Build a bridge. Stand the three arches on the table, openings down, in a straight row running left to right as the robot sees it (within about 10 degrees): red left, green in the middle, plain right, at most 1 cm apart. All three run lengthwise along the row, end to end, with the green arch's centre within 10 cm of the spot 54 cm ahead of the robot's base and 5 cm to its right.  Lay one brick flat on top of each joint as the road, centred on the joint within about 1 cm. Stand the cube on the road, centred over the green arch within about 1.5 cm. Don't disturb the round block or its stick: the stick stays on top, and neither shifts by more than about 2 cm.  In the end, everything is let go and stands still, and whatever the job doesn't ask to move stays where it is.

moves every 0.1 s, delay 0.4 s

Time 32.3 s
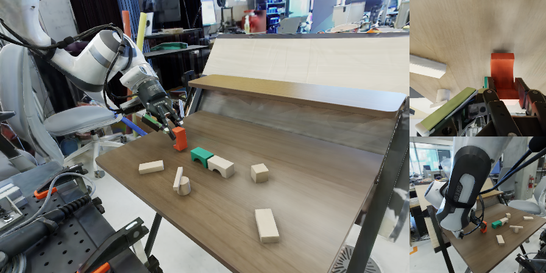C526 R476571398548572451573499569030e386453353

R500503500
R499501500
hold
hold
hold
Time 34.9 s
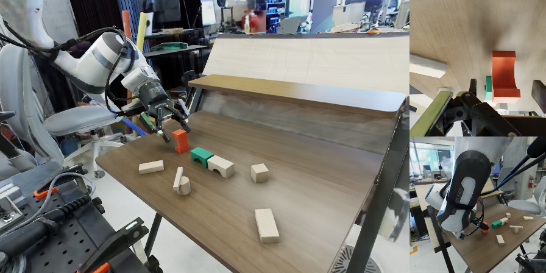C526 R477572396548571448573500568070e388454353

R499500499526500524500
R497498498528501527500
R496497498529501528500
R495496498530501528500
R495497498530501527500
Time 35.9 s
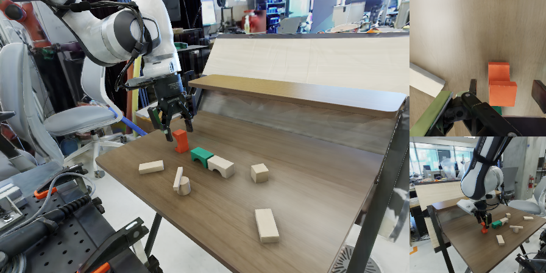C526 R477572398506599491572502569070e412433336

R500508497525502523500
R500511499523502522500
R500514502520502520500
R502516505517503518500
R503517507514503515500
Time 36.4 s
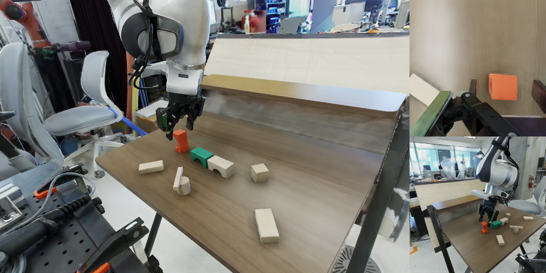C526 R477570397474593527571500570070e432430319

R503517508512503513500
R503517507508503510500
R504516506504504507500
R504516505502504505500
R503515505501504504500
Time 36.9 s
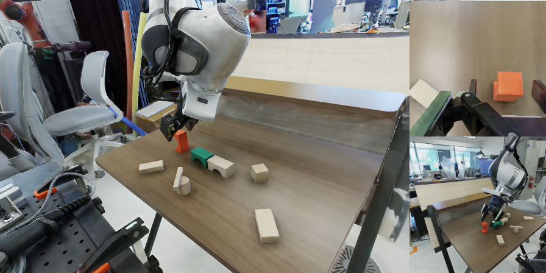C526 R476569395455577546570499571070e443434309

R503514504501504504460
R503515502501504504460
R503515500500503503460
R503512499500502502460
R503507499500501501460
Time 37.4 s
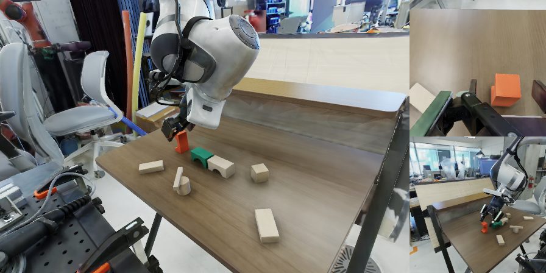C526 R476569397452572550570499571068e446437307

R502501500500500500464
R501499500499500499470
R499499500499500499470
R498499499499500499470
hold
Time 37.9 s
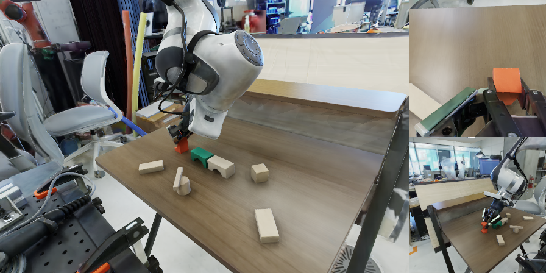C526 R476573397451570552573500569030e448441308

hold
hold
hold
hold
hold
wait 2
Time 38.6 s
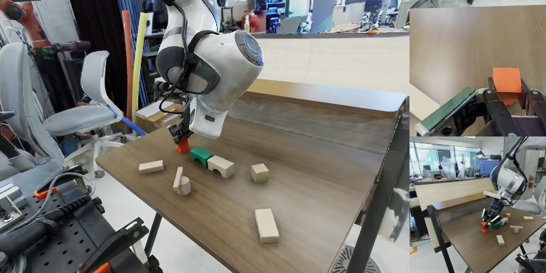C526 R476573397451570552573500569030e448441308

hold
hold
hold
hold
hold
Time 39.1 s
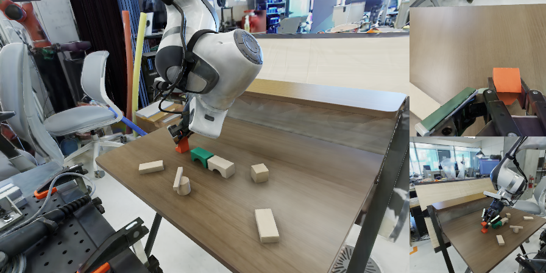C526 R477573397451571551573500569030e447440308

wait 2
R501490501
R501480501
R501478500494500495490
R499480499488500490490
R498485497482500486490
R496489495479499483490
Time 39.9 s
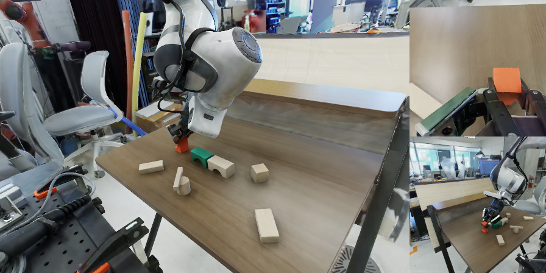C526 R477572397452571551573500569030e446439309

R496491493477499482490
R498493490477499481490
R500498488477499481490
R502502487478500481490
R503506488478500481490
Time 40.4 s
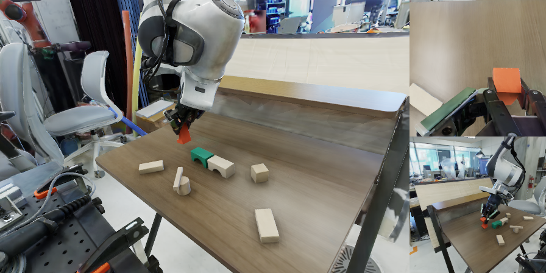C526 R478566398463583541573499568030e438431313

R503508489478500481490
R503509491478500481490
R503509493479499481490
R504511494479499480490
R506513495478499480490
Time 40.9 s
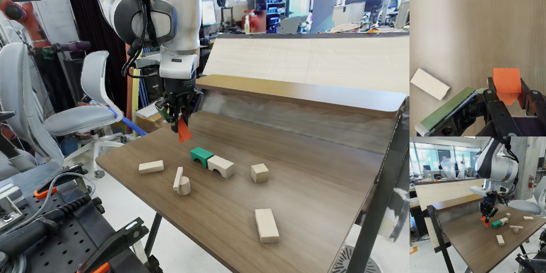C526 R478565396485598516573500568030e424425322

R506516495477499480490
R508517495476500480490
R511516497476500480490
R513515499476499479490
R515515500476499479490
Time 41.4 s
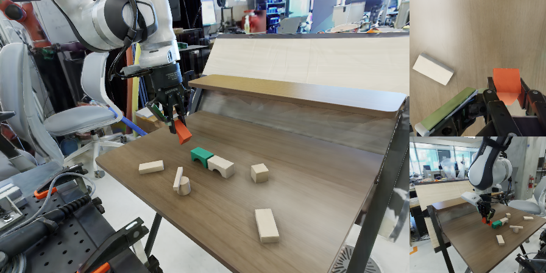C526 R477565393509599492573499568030e411426331

R515515501476498478490
R515515502478498479490
R515514502479498480490
R516516502483498484490
R516517502486498487490
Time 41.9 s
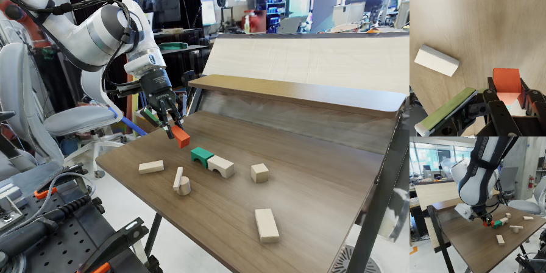C526 R476568391529590467574500567030e398434342

R516516501489498490490
R515512500492498493490
R513511500493498495490
R512510500494498496490
R510512500495498496490
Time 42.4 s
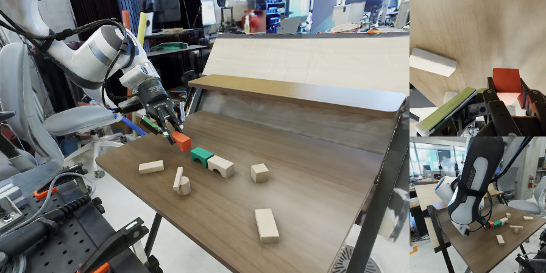C526 R477572391543576452574500567030e391446350

R510513499495498496490
R509512499495498497490
R509510500496498497490
R509508500496498497490
R508507501496498497490
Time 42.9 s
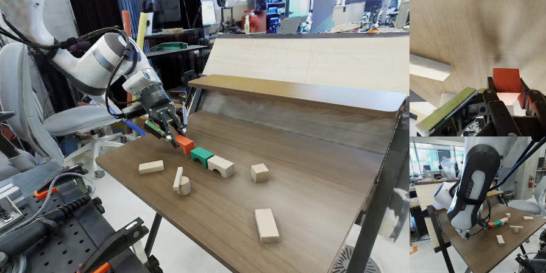C526 R478575391545574450574500567030e391450351

R508507501496498497490
R508507500496498497490
R507507500496499498490
R505506500
R503504501
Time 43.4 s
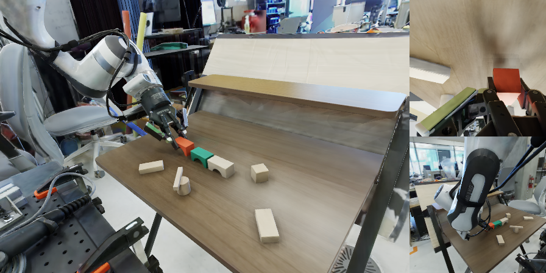C526 R479576391546573450574499567030e391451352

hold
hold
R498498500
R497499499
R497499499
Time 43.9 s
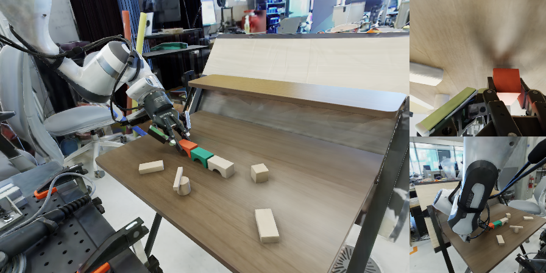C526 R481578391549570448573500568030e392455353

R497499498
R498498498
R498498498
R498498498
R498498498
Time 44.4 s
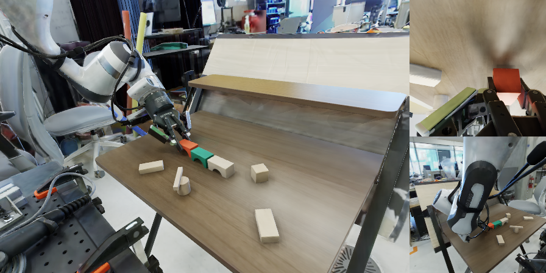C526 R481578392548570448573500568030e392455353

R498498498
R498499498
R498499498
hold
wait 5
R501504502
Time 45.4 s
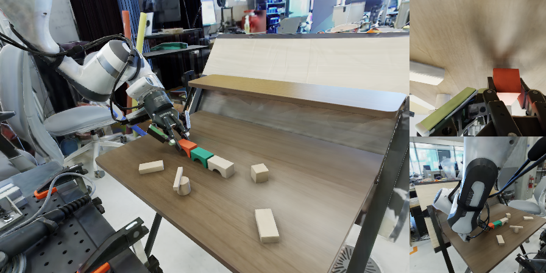C526 R480577391548571448574501568030e392454353

R502507502
R502507502
R503506502
R504506502
R504506501
R504505502501499499539
R504503502501499499539
R504492502501499500539
R503481502501499500530
R498469498506489506521
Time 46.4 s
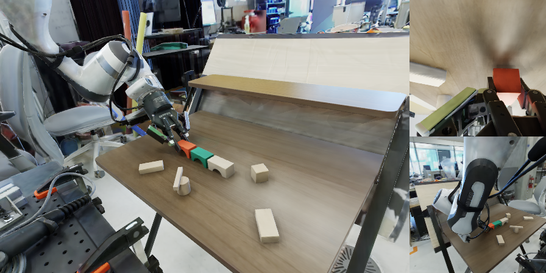C526 R480578391548571448573501568030e392454353

R490460493511480512512
R477460481513472519500
R465463469513468523500
R456472462512466527500
R452481460511464529500
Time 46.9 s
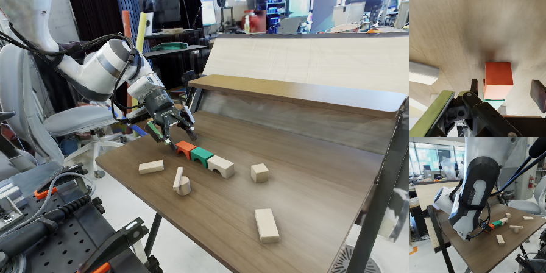C526 R482576393550573453569499572069e393451351

R453489462509464530500
R457492465508464529500
R464495470506467527500
R469498474504470525500
R475504479503474521500
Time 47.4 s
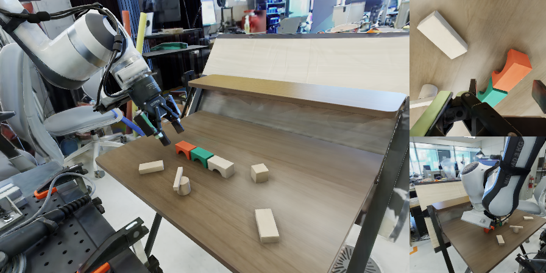C526 R474569387540590484536501593070e397427337

R479510484502477518500
R484515488501481514500
R487518492499485511500
R491515494499491508500
R494511497499495505500
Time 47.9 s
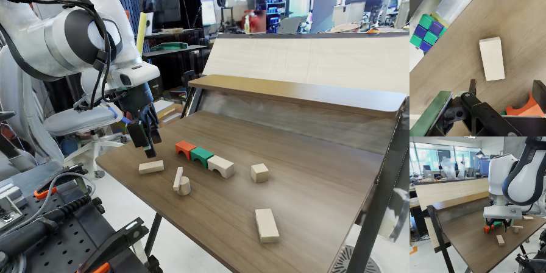C526 R463571377512599499497501600070e414417320

R497506499499497504500
R499503500499499503500
R499502499
R500502498
R500502498
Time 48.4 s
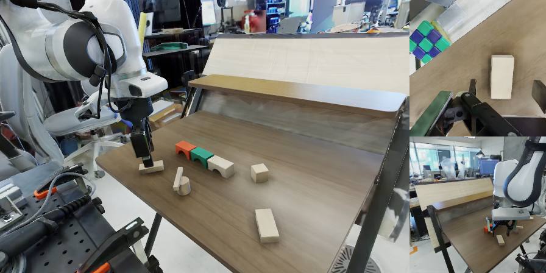C526 R459575375502600501482499598070e421419316

R500502499
hold
hold
hold
hold
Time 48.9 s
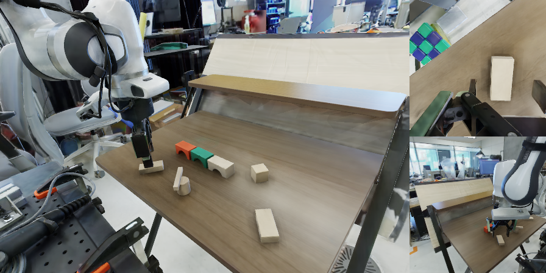C526 R459576375500600500482500598070e422419317

hold
R501505501
R502511502
R501515501
R501517500
R501513500
R502508501
R504504502
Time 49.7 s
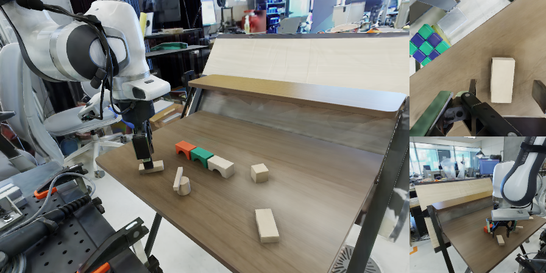C526 R459577375499600500482500598070e422420317

R504501502
R504500502501500498460
R503500501501500498460
R502501500500500498460
R500501500500499499460
